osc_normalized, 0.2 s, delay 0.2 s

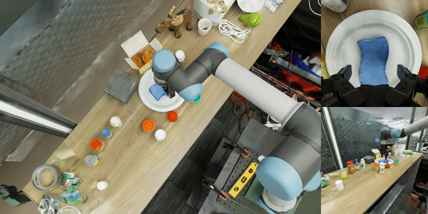R 666 51 60, -1 0 -100, -94 34 0, 85. Camera 474 315 1146, 13 -17 -98, -79 -62 0

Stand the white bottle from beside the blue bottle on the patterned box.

[0.117, -0.590, 0.276, -0.138, 0.044, 0.001, -1.00]
